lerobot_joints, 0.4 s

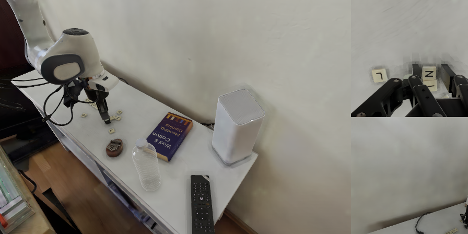R joints -1 39 0 -144 4 183 22, 405 -16 13, -1 0 -100, 46 89 -1, 31. Camera 164 -610 563, 53 48 -70, 65 -76 -3
{"j1.pos": -1.3, "j2.pos": 39.5, "j3.pos": -0.4, "j4.pos": -143.9, "j5.pos": 3.9, "j6.pos": 183.2, "j7.pos": 22.5, "grip.pos": 37}

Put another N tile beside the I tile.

{"j1.pos": -1.1, "j2.pos": 36.9, "j3.pos": -0.5, "j4.pos": -145.1, "j5.pos": 3.9, "j6.pos": 182.1, "j7.pos": 22.5, "grip.pos": 0}
